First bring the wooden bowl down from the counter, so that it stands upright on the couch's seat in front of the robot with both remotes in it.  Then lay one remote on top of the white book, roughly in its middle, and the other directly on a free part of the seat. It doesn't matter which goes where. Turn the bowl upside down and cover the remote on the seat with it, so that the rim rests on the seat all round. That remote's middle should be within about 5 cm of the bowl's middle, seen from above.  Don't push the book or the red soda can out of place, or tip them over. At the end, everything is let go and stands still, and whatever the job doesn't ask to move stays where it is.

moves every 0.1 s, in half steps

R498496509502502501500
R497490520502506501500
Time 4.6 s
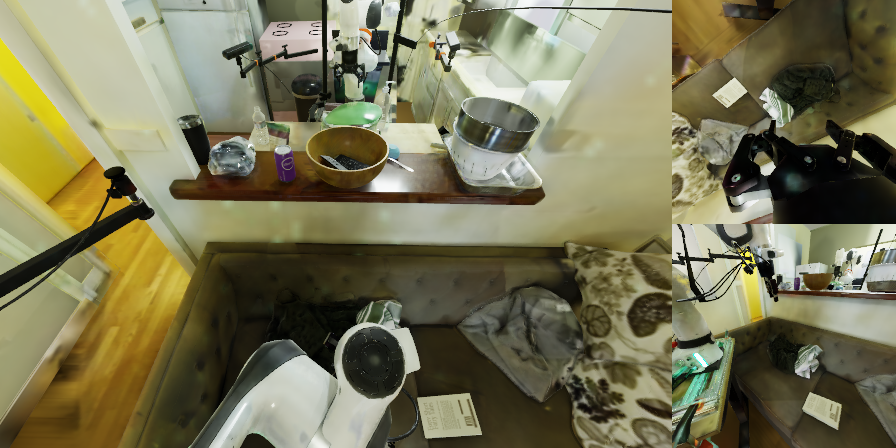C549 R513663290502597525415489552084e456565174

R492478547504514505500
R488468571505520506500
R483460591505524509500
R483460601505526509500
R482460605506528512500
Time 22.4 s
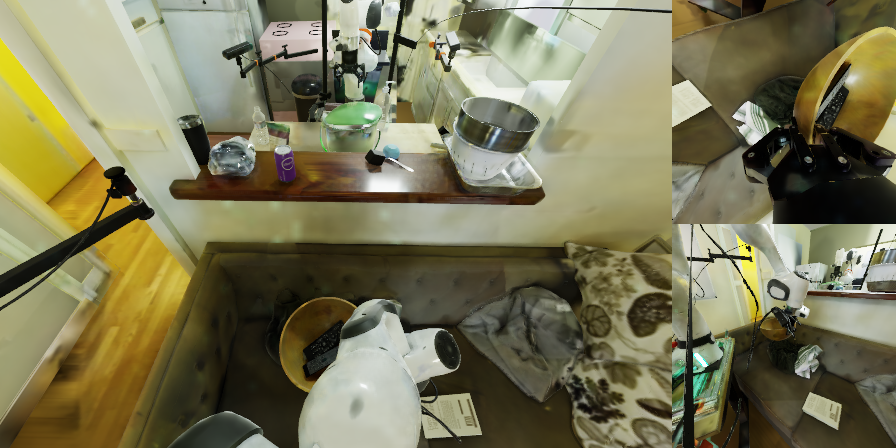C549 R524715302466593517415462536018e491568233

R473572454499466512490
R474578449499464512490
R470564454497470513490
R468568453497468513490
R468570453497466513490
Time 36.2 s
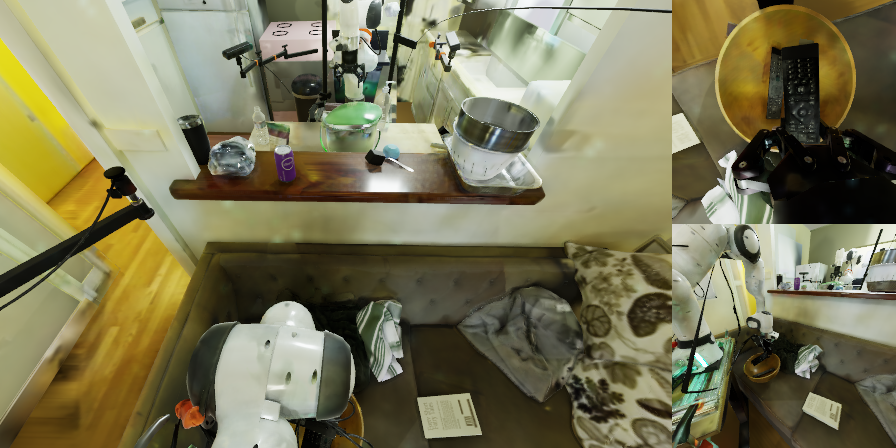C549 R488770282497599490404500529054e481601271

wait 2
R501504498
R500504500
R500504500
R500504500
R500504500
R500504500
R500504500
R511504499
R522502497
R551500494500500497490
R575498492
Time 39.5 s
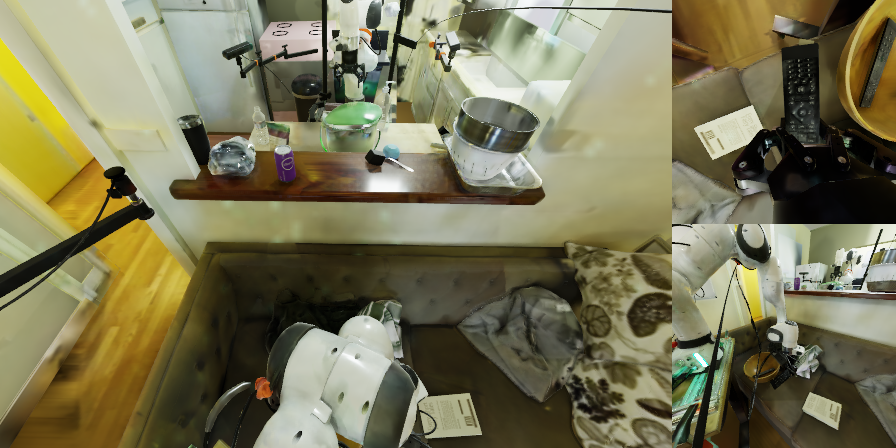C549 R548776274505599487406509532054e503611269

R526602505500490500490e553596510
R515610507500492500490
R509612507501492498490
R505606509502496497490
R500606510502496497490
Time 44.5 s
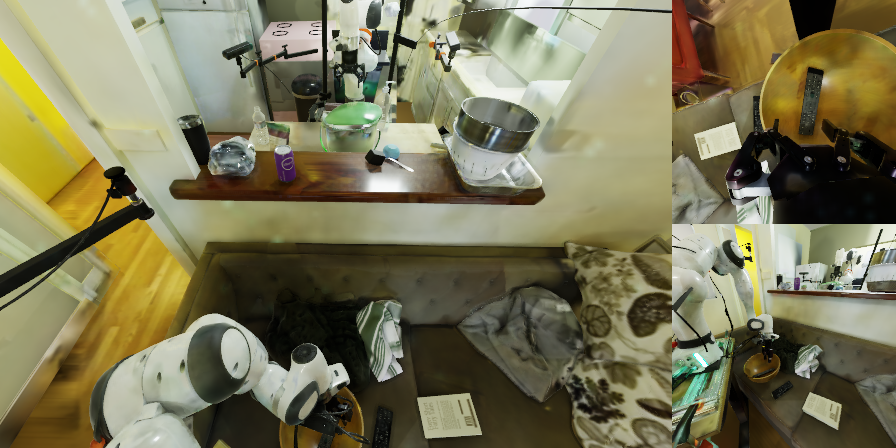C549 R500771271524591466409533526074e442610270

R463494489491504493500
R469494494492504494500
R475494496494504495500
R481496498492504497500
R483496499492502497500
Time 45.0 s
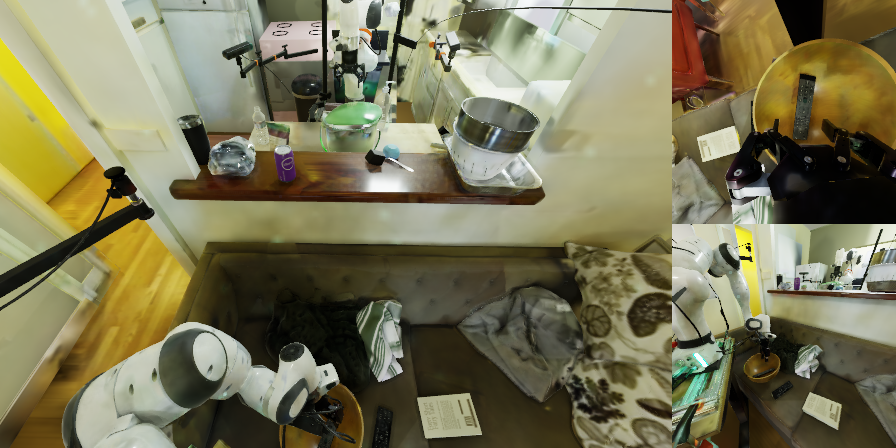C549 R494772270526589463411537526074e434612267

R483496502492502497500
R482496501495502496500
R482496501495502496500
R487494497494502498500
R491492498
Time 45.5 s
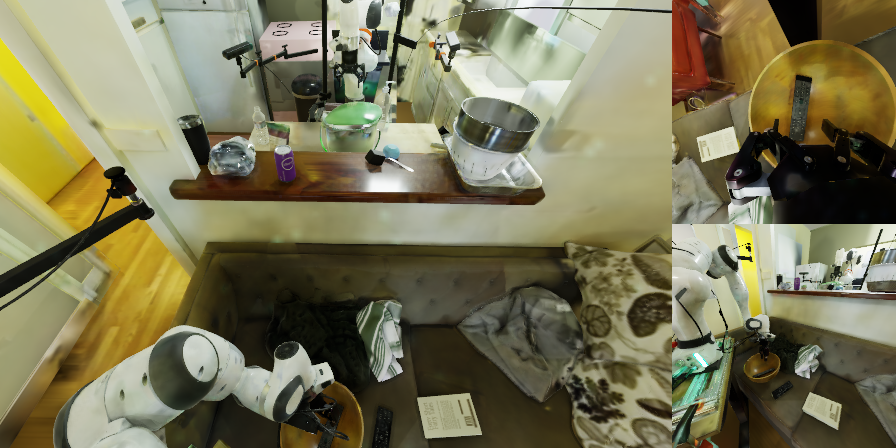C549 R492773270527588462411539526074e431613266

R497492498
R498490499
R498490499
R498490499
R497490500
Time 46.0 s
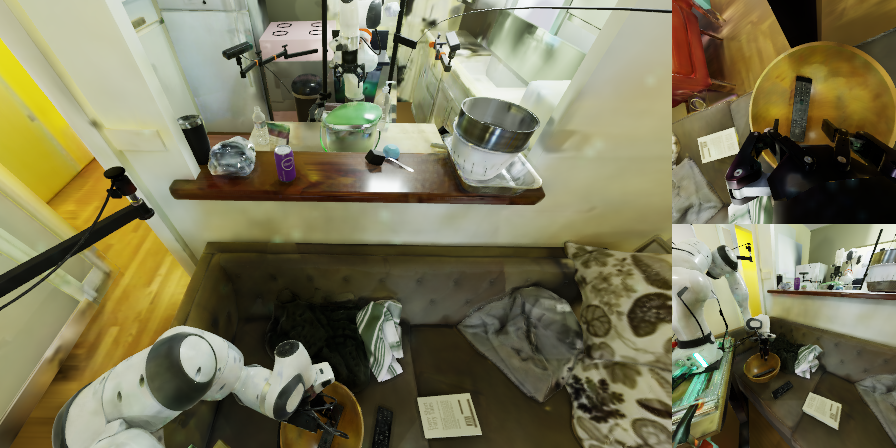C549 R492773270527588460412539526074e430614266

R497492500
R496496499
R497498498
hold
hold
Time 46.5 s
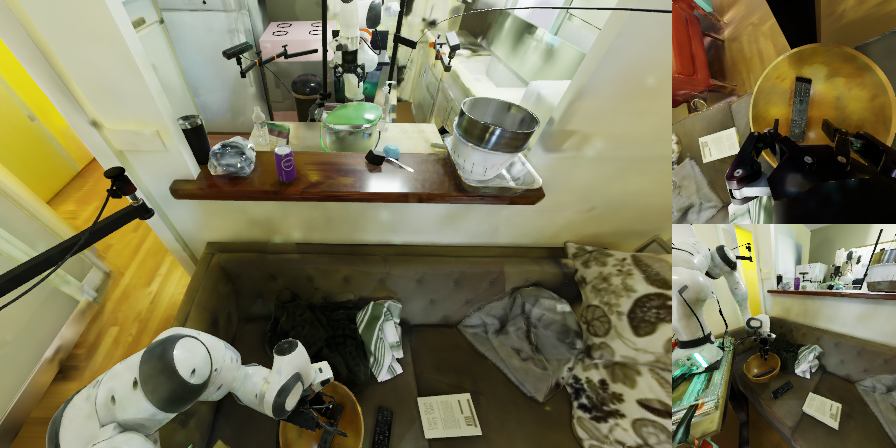C549 R491772270528587459412540525074e429614265

hold
R502508497
R504518495
R507544491501500498500
R508570486
R511594486
R514610488505498496500
R516604492505498496500
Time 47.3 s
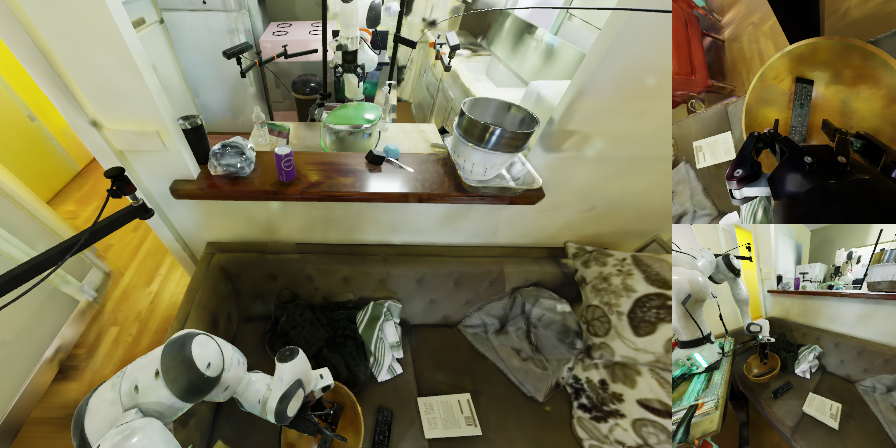C549 R493782267529586458412541524074e430622269

R516604492505498496500
R515602491
R513590493
R511578493
R509562495507502501500
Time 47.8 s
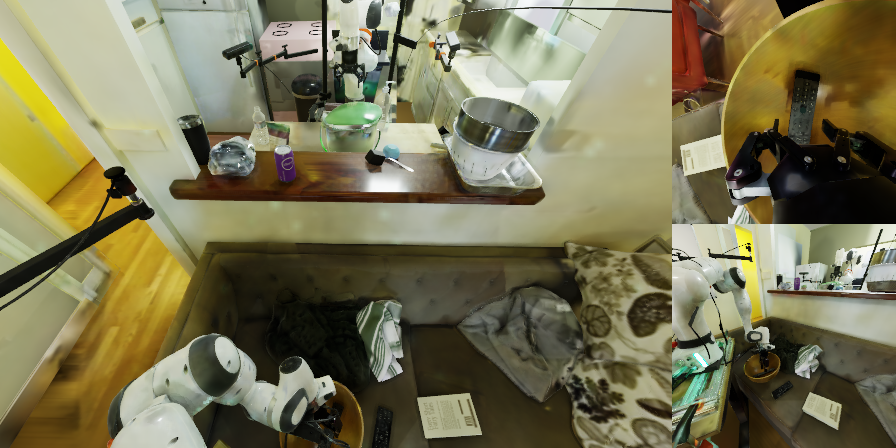C549 R495795264531586459413543523074e432636272

R507548498506502502500
R504538498
R504532498
R501526498
R500524497
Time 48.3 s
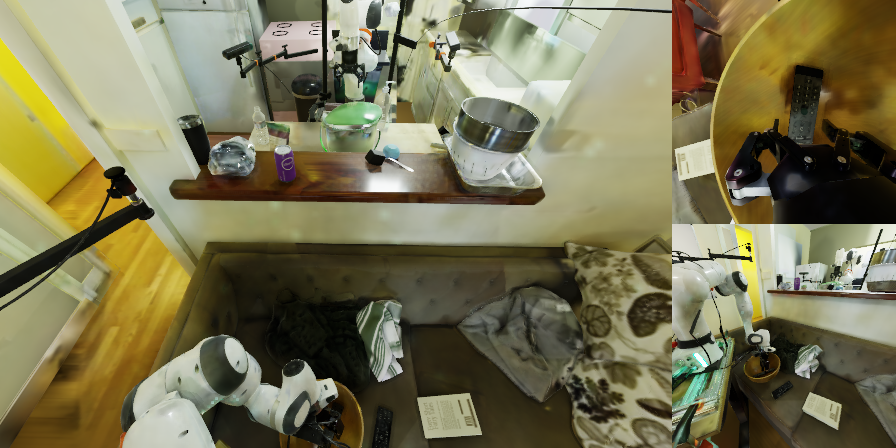C549 R497799263531586459413543524074e434640273

R498520499
R498518499
R497516500504500501460
R497516500504500501460
R498514499504500501460e515508507
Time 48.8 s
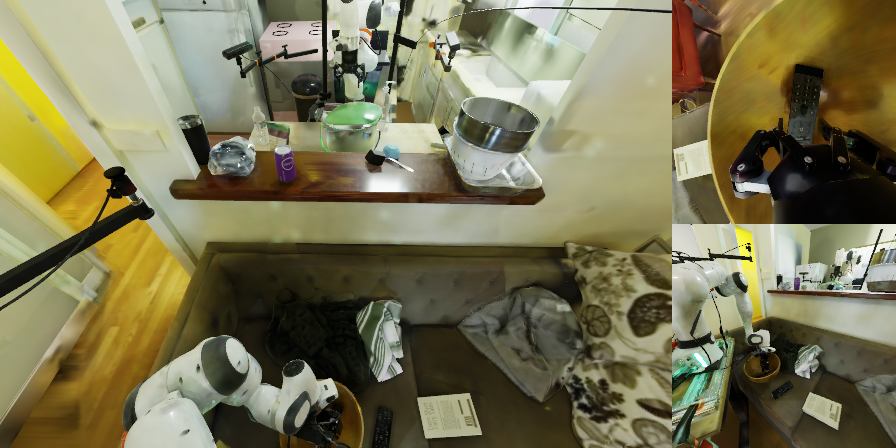C549 R497800263531586459413543524055e434641273

R498514499504500501460e515506507
R500512497504500501460
R500510497503500502460
R497500500502500501460
R493490502502500501460
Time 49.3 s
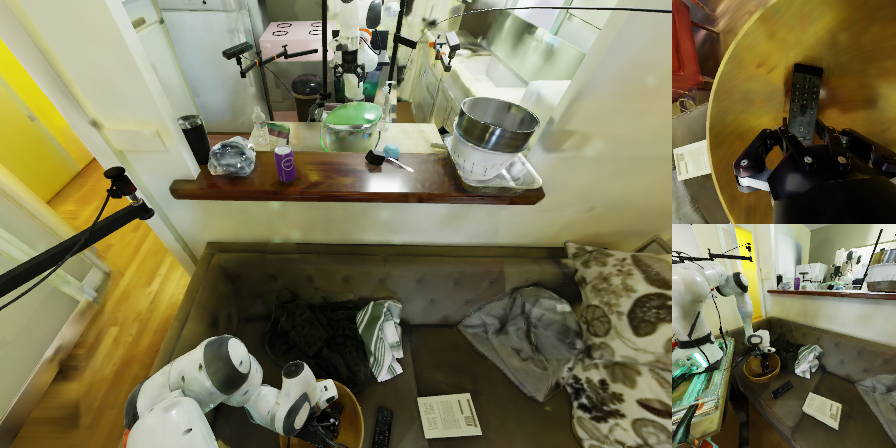C549 R496801264531586460413543524047e434640273

R488460509
R483432515
R478390516
R477354510
R474330495
R475362483
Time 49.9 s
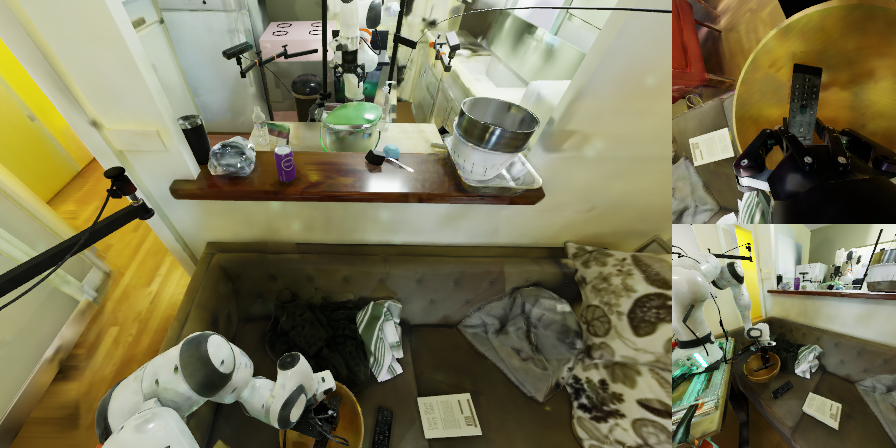C549 R495786269532587463413542525047e431628270

R474360475495502504490
R478382473495502504490
R484396475495502504490
R486424479
R488448480
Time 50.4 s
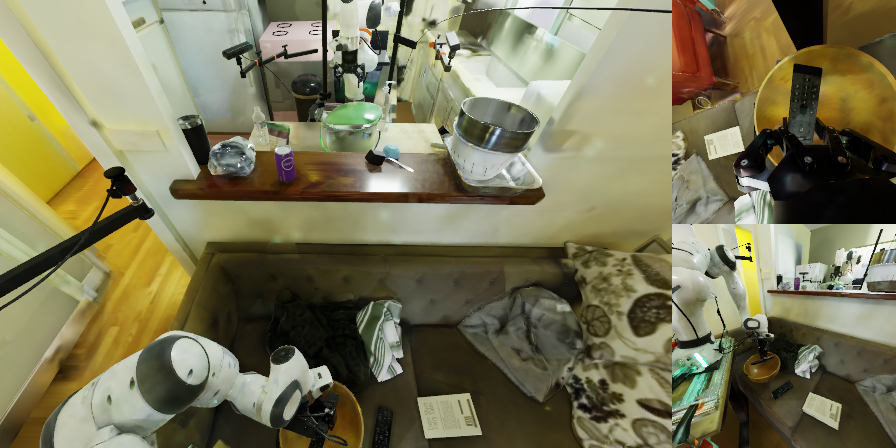C549 R493770268531587462413542525047e428613264

R491466483
R494474485
R494478488
R493478489
R493480492
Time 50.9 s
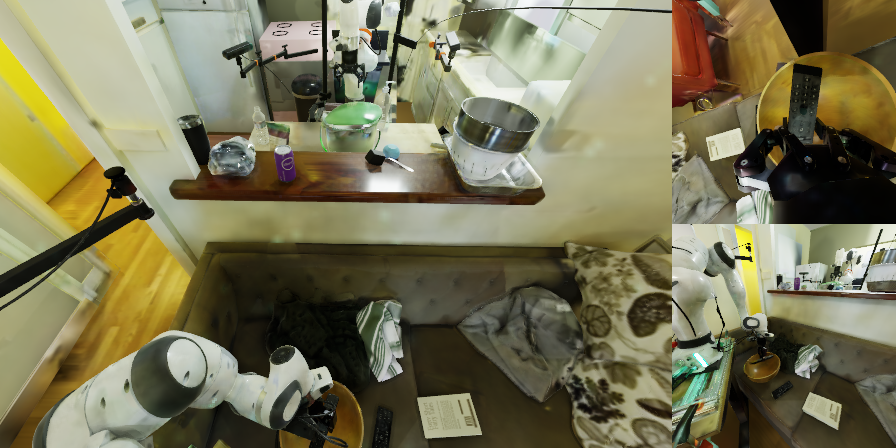C549 R493768266531587461413542525047e429610263

R494484495
R494490498
R497496500
hold
R502504501
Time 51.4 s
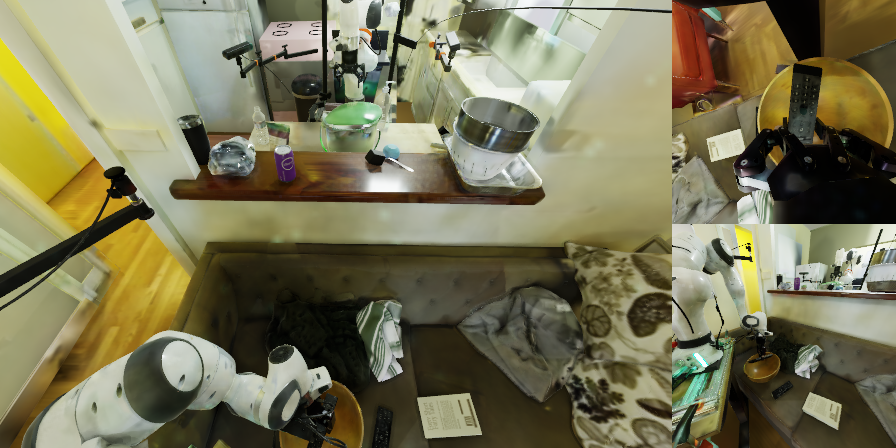C549 R491766265530587461412541525047e429608262

R504504501
R504504501
R504504501
R503504500
R503504500
R503504500
R503504500
R516504502502504497490
R530506503504508498490
R559506508510516497490
R581508512516522499490
R586510516518524499490
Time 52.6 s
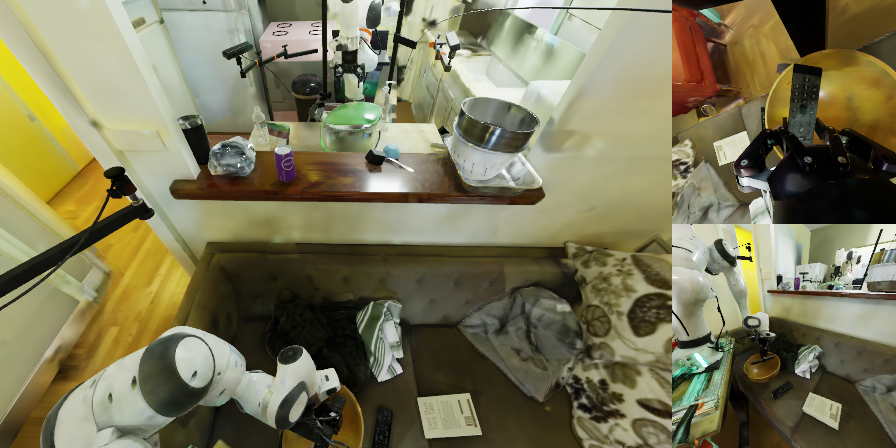C549 R499766265529588461416542533047e433608265

R593510517519524502490
R591512520519524502490
R590514521522524502490
R567514521519518502490
R567514521519518502490
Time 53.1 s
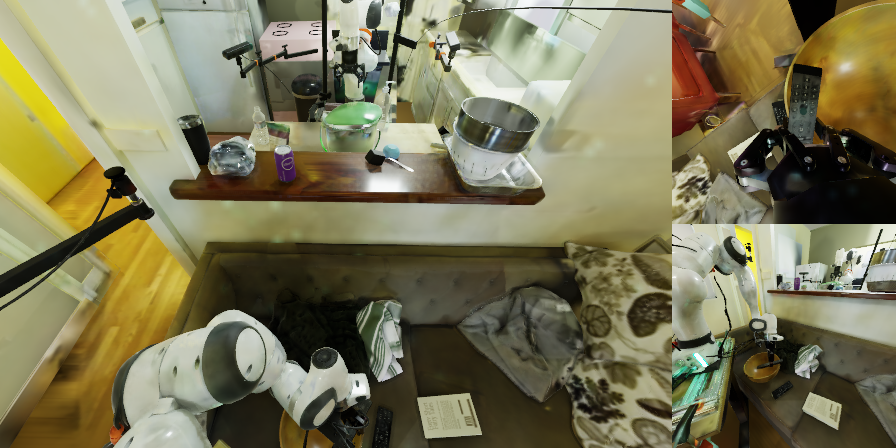C549 R517767266524591465424540551047e450609273

R571514522519520502490
R582514525522522502490
R567512524517516501490
R573512524519518502490
R577510524520520500490e606500504
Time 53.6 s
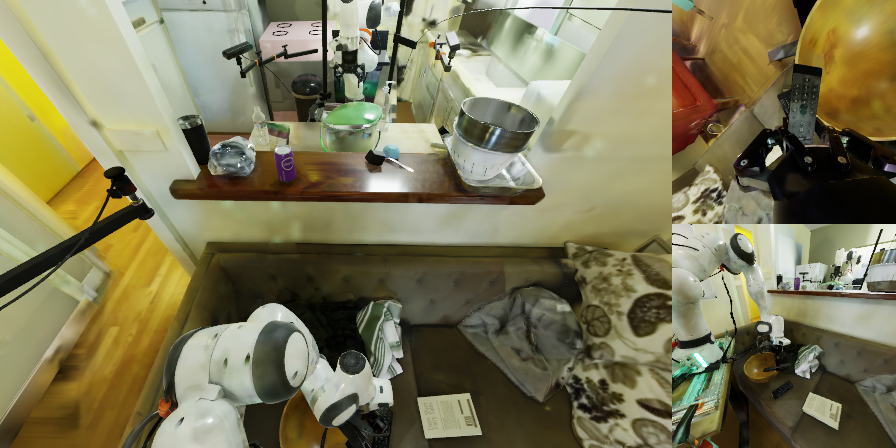C549 R530768268520593470433535565047e466609276

R584512525521522499490
R570508521517516501490
R574508522519518502490
R579508526520520500490
R586508529521522499490
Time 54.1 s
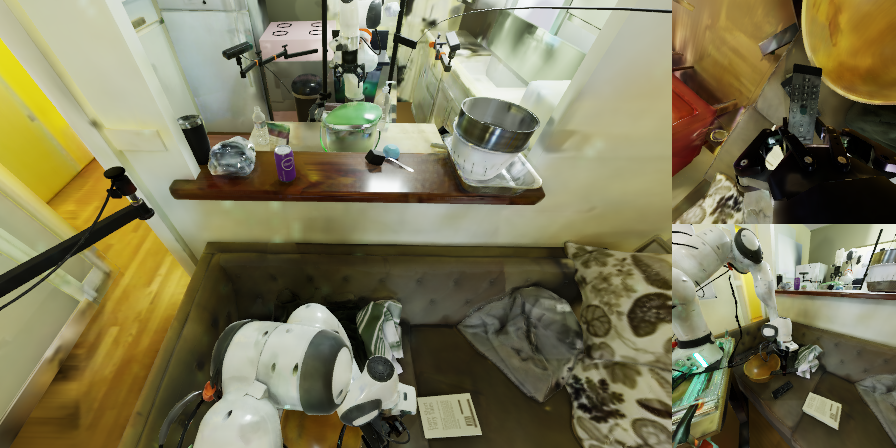C549 R545769269516596476444529578047e482610275

R572506525518516499490
R576506523518518499490e586504481
R578510523520520498490
R587510525522522497490
R574508522517518498490
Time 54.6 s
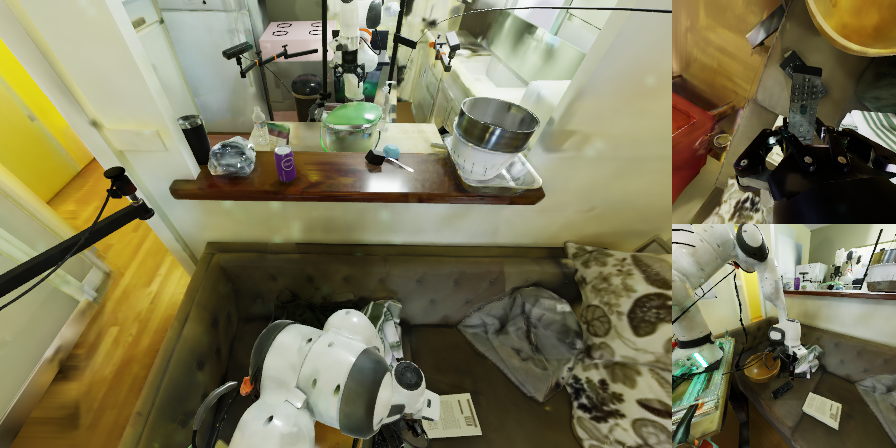C549 R560769271514598483456521587047e496610272

R578514520517518498490
R580520521517518498490
R584530525518520499490
R565530520514514501490
R569542518512512501490
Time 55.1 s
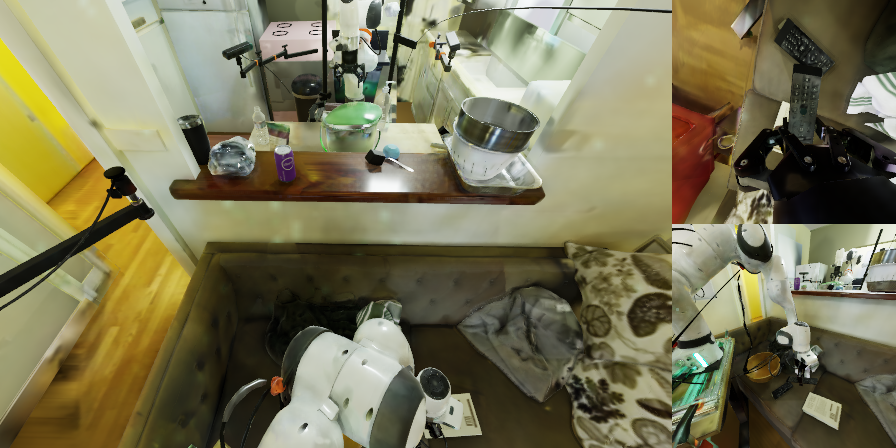C549 R574770273514598490468514594047e507613268

R569550518512510501490
R577560522513512500490
R561554519510510500490
R564560519510510500490
R568564520512510501490
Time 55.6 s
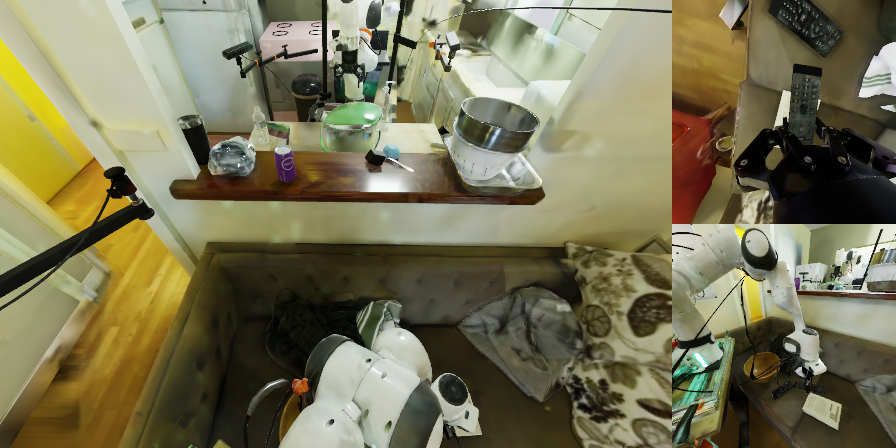C549 R585776273514599493474511596047e514620267

R576570523512512501490
R564560519510510500490
R564568519510510500490
R564576519510510500490
R565582520510510500490
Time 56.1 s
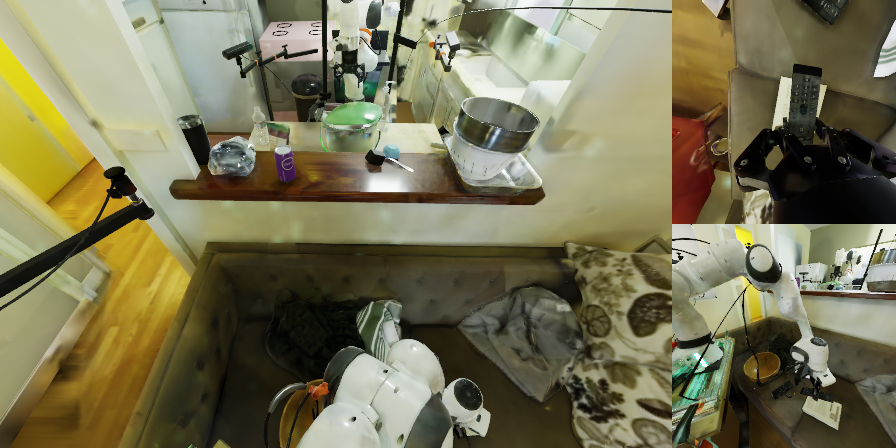C549 R598785275514599496480506598047e521633265

R561594517507508501490
R556604513506506499490
R540590511
R527582511
R520574510
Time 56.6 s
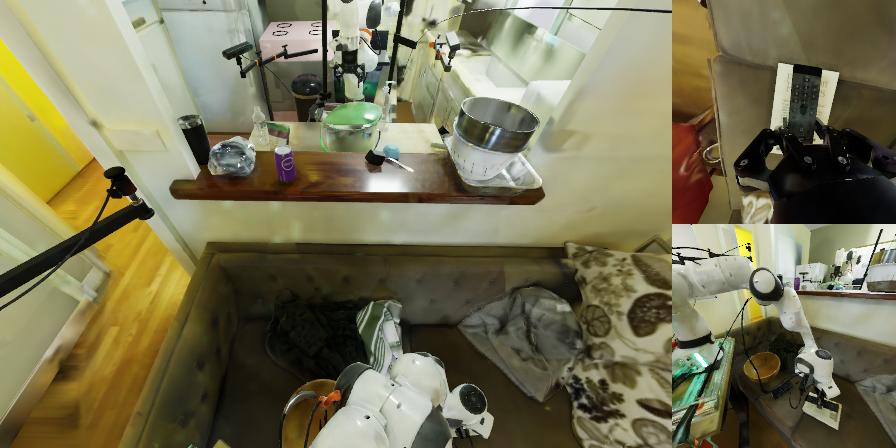C549 R605798276514599498483505598047e525648262

R514558511e514562475
R513548510e516550477
R509536507
R507528508506502502490
R502522507506502502520
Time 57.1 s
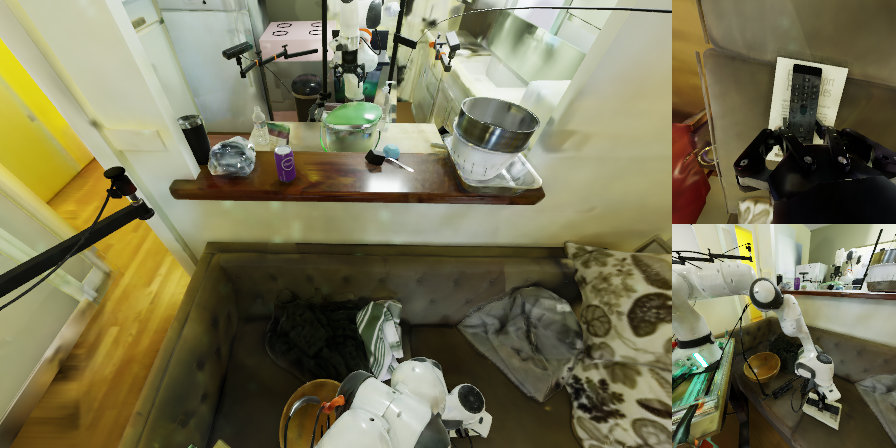C549 R607804276515599497483505598047e526654260

R499518507506502502520
R497516508503502502520
R495516506503500502513
R494518505
R493518502
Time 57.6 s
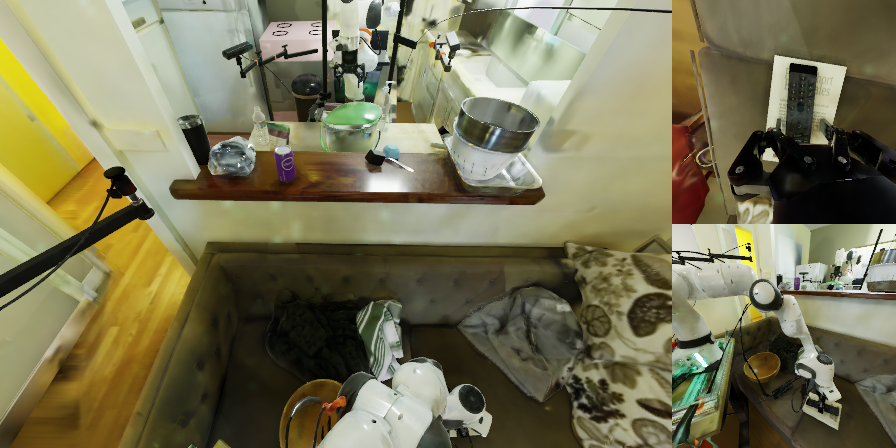C549 R607805277515599498483504599067e526655259

R496514499
R498508499
hold
hold
R500496503
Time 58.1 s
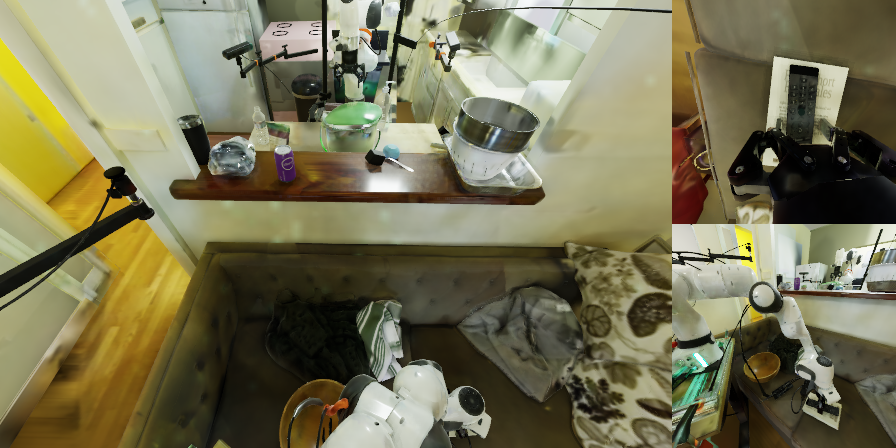C549 R607806277514599499484503599067e527656258

hold
R496484499
R493472499
R487434497
R478398496
R468358493
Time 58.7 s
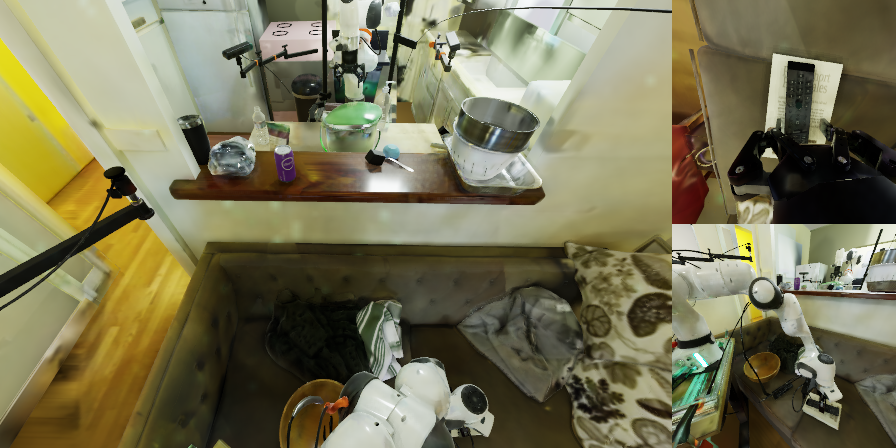C549 R609801278514599500484503599067e527651259

R456332491
R453362489
R448368482
R447372477
R452390473
